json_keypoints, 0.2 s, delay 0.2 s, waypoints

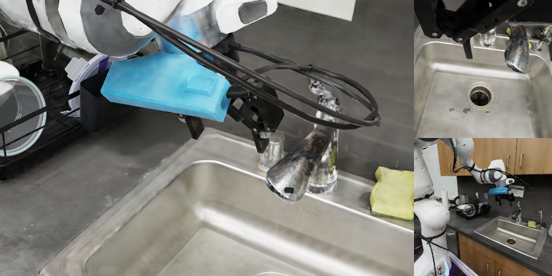R 519 -131 267, 28 -11 -95, 4 -99 13, 88. Camera -39 -451 698, 70 45 -55, 54 -84 0
{"arm": {"points": [485.0, -117.8, 380.8, 517.0, -77.4, 259.7, 521.0, -184.8, 273.4]}}

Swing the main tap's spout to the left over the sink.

{"arm": {"points": [500.0, -161.6, 373.2, 544.7, -125.7, 254.6, 551.3, -231.9, 274.4]}}
